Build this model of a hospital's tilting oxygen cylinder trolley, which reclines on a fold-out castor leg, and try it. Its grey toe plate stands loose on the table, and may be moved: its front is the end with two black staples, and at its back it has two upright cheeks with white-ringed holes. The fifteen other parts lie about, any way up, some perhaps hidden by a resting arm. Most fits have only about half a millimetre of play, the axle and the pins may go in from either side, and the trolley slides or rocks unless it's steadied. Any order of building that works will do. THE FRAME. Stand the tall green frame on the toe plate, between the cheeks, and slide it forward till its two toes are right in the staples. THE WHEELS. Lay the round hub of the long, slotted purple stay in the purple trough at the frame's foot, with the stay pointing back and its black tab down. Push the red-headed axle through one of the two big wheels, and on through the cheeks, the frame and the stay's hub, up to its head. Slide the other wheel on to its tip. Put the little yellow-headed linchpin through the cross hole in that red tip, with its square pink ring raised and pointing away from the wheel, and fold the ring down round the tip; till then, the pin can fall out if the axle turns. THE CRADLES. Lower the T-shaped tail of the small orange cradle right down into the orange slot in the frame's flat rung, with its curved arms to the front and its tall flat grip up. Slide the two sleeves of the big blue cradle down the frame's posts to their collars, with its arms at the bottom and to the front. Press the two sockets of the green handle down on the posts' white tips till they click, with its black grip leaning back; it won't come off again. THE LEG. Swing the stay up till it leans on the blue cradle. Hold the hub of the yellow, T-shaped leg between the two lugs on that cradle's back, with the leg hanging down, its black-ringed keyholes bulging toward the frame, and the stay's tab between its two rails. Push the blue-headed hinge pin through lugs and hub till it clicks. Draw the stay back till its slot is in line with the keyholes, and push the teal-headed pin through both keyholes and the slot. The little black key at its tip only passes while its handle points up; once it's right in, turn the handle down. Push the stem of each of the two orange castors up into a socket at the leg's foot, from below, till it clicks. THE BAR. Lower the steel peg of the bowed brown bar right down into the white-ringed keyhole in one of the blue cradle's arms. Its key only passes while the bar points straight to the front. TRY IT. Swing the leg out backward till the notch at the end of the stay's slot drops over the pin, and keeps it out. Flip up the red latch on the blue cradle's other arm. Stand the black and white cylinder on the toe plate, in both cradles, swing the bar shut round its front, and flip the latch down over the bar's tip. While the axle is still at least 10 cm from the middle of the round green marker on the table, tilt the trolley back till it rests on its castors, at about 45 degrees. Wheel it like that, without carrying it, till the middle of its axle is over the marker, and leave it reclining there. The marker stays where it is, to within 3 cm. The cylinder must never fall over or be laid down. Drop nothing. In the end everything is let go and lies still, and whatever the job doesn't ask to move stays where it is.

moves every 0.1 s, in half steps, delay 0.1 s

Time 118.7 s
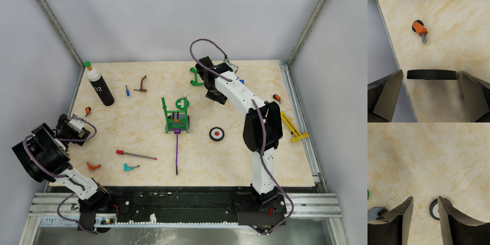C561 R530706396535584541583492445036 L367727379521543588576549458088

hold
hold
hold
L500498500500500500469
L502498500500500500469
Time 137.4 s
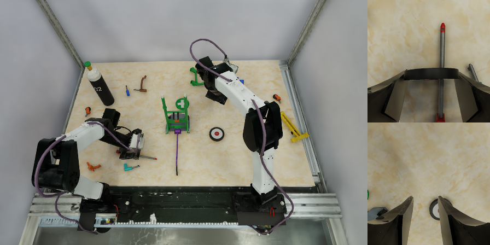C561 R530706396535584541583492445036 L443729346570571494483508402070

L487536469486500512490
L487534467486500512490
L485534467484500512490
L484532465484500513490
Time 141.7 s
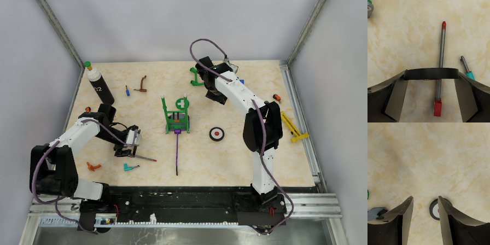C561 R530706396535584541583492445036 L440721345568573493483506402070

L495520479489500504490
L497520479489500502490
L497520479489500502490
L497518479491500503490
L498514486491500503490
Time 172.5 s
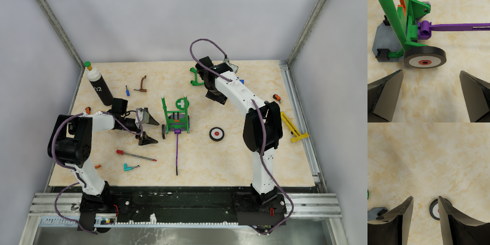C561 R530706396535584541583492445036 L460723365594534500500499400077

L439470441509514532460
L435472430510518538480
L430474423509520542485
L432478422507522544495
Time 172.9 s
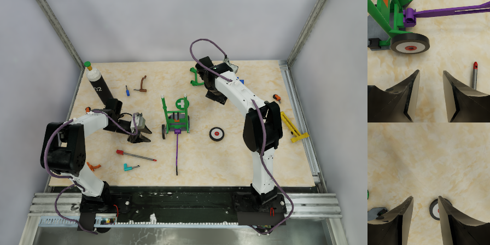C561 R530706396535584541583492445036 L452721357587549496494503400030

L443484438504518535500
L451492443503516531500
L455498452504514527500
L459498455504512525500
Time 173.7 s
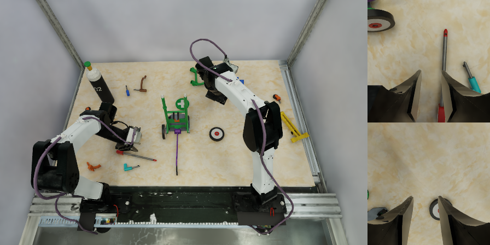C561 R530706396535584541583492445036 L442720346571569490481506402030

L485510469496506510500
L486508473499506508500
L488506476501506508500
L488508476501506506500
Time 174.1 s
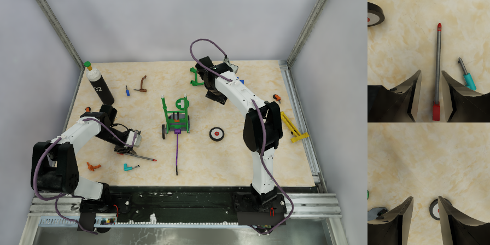C561 R530706396535584541583492445036 L440723343568572489480504402030

L491504480501506506500
L494500487
L497496493
L499494494
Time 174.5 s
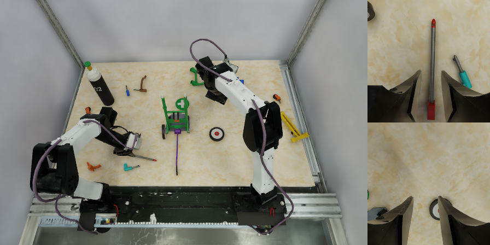C561 R530706396535584541583492445036 L439724342566574488479503402030

L499492494
L499492494
L499492494
L499494492
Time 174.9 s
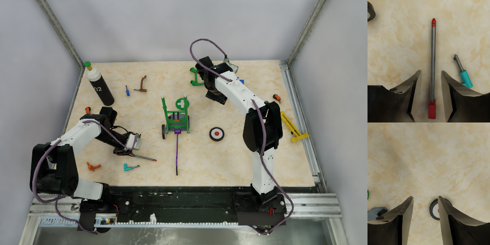C561 R530706396535584541583492445036 L439724342566574489478505403030

L499496492
L499498494
hold
hold
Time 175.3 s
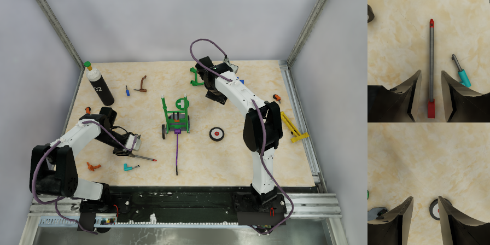C561 R530706396535584541583492445036 L439723341566574487477504403030

hold
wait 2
L504516503
L508528503500498498500
L508536503
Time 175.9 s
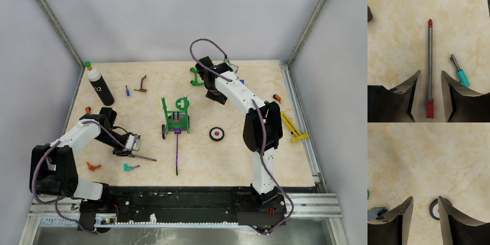C561 R530706396535584541583492445036 L439723341566574487477504403030

L508542503
L509540506
L509536506
L509532506
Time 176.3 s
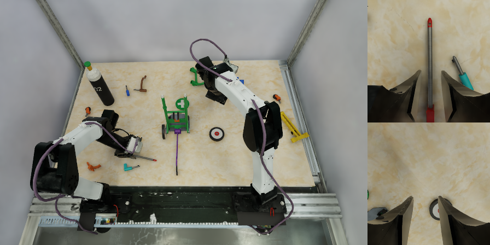C561 R530706396535584541583492445036 L440728340566574487476504403030

L508530503
L508530503
L506530501
L506524501
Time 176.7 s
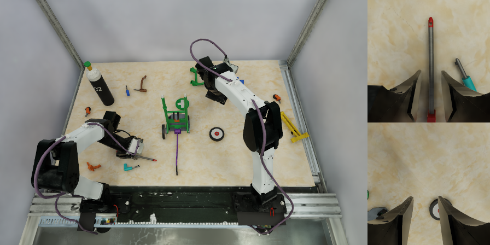C561 R530706396535584541583492445036 L440731341566574488476505403030

L506518501
L504512499
L504512499
L503512496496496499500
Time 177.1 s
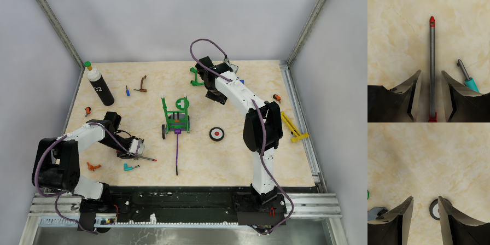C561 R530706396535584541583492445036 L441732341566574488476506403030

L503512496496496499500
L503510496
L502506498
hold
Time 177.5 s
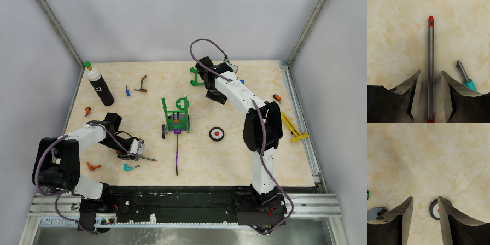C561 R530706396535584541583492445036 L441733341566574488478504403030

hold
hold
hold
hold
L502500498500500500470
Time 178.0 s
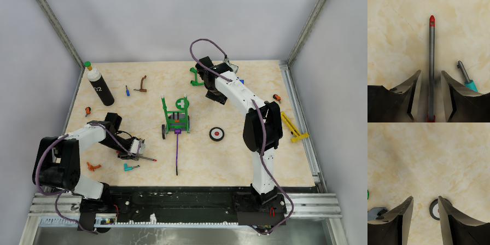C561 R530706396535584541583492445036 L441733341566574488478504403030

L500500500500500500470
L500486500500500500481
L500472500500500500493
L500460500500500500493
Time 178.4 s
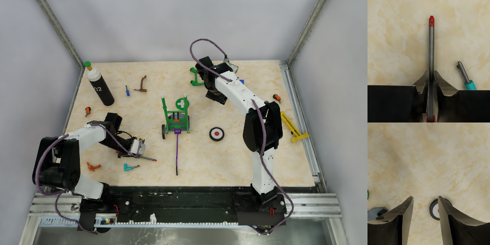C561 R530706396535584541583492445036 L441733341566574488478504403007

L500446502500500500493
L500436510
L500432512
L501448506
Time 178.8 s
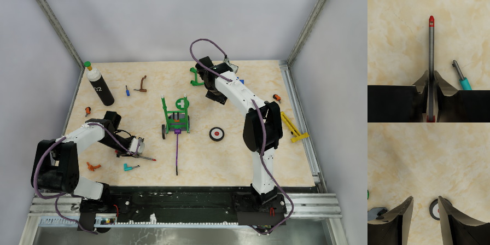C561 R530706396535584541583492445036 L441728340566574487478503403007

L500462502
L500474502
L501476506
L500478510
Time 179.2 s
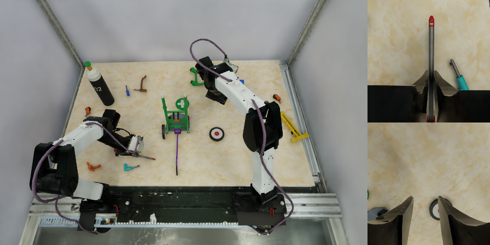C561 R530706396535584541583492445036 L441726339566574486478501402008

L502478512506500499493
L502480512506500499493
L501486508
L500492502
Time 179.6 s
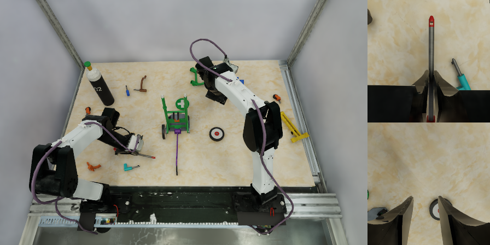C561 R530706396535584541583492445036 L441724341566574488478504403008

hold
hold
hold
hold
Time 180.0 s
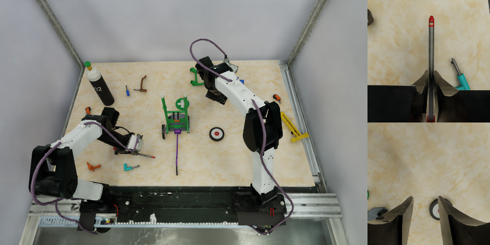C561 R530706396535584541583492445036 L441723340566574487478503403008

hold
R490506496503486505478 L499502518508496499493
R483512491507472509478 L499504532516492499493
R476516486512458512484 L499506557529486497493
R467502490517448517500 L498508575537482496493
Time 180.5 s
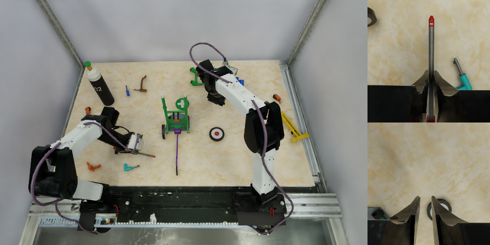C561 R530710394533585541586491450016 L441723342566574491479506402008

R459488505525444520500 L494514582541478495493
R455486513529442523500 L493518590543476495493
R454492511529440521500 L496518595546476493493
R454496509527438521500 L500516599548476494493
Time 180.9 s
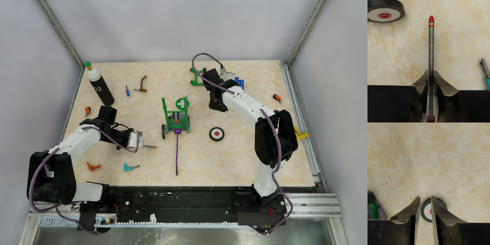C561 R528713389515584553596500474015 L441724353569572511488526404008

R452494508529438521500 L507514592543478495493
R450490510529436521500 L512512585541478497493
R452488508531436521500 L515512569533482497493
R450486508531436521500 L517516556527484498493
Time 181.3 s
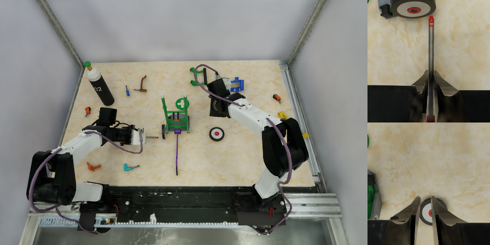C561 R524716386494580559600508500015 L444725363570566528497542409008

R448486506531436521500 L508516540518488499493
R449484504531436521500 L501514529514490502493
R449484502531436519500 L494512521510492504493
R449482500533434522500 L493514515508492503493
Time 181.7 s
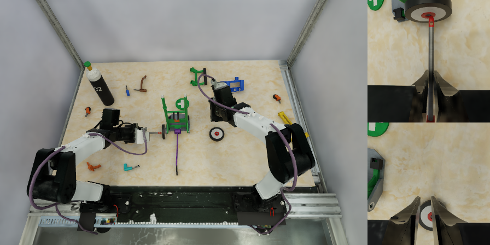C561 R522719384476576561597513523015 L445725366570563534500547412008

R448482497533434522500 L492516511506494503493
R448480495533432522500 L492518509504494503493
R448480493533432522500 L495516507504496503493
R447480489533432522500 L497508508
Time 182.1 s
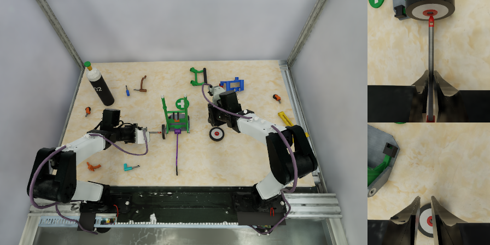C561 R518722381453568556585517551015 L445727367568564535501548412008

R449484487533432522500 L499500508
R450488482531432521500 L501496506
R453494480529430521500 L502496502
R453502476527430519500
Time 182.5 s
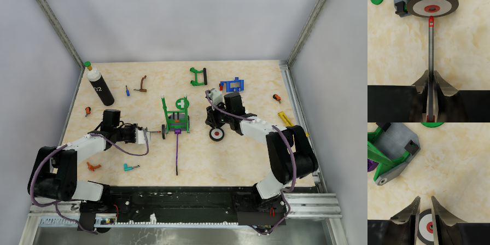C561 R514721379437559550570516570015 L444727368568563538502550413008

R454510470525430518500
R455510466523430518500
R455510464523430520500
R457508464523430522500
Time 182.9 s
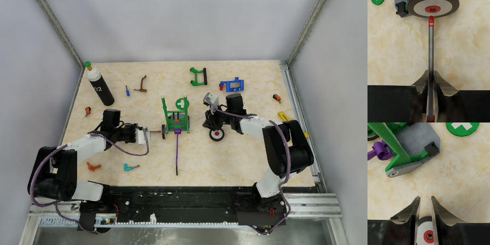C561 R511724376422553535547512587015 L444727368568563538502550413008

R451502465524430524500
R446494469524434524500
R452486474521446522500
R456486474515456521500
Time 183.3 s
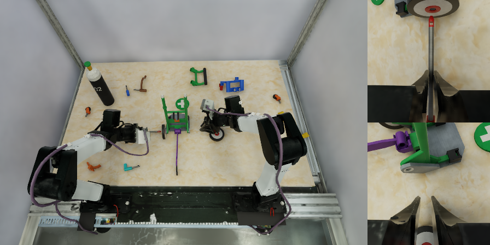C561 R507727373413546517522507597015 L444727368568563538502550413008

R458488475509464518500
R458490475507468517500
R458492475503470517500
R459492477503472517500
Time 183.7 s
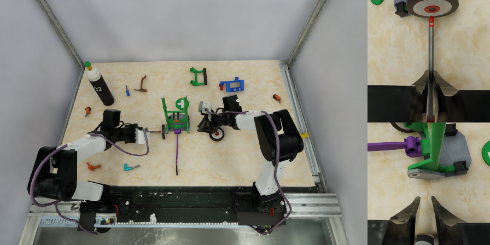C561 R504727372410542509511502599015 L444727368568563537502550413008

R459490479504474515500
R459490479502476514500
R465490478502478514500
R471490481500482514500
